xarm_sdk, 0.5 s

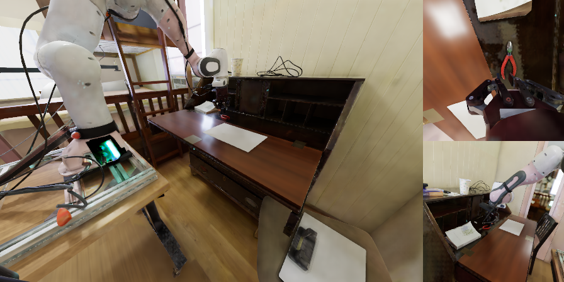R 630 -142 48, 6 -3 -100, 93 -37 7, 30. Camera -36 -645 290, 64 59 -49, 67 -74 -2
arm.set_servo_cartesian([630.3, -142.1, 47.6, 176.0, 0.3, 68.4])
arm.set_gripper_position(290)

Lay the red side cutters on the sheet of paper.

arm.set_servo_cartesian([632.1, -139.8, 43.4, 175.9, 0.1, 68.1])
arm.set_gripper_position(292)
